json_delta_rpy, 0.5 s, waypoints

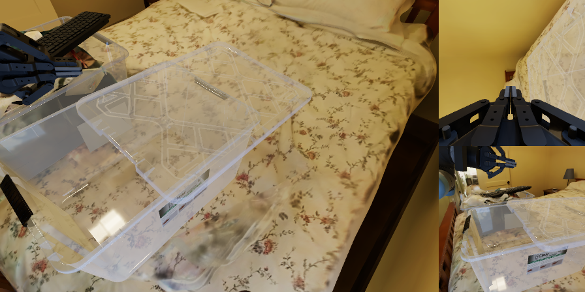R 522 23 466, 86 -44 -24, -22 10 -97, 1. Camera 408 -396 718, 47 40 -79, 65 -76 0

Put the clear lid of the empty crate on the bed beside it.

{"arm": {"position": {"x": -6.7, "y": 7.6, "z": -32.2}, "rotation": {"roll": -0.3, "pitch": 7.1, "yaw": 1.0}, "grip": 0.80}}
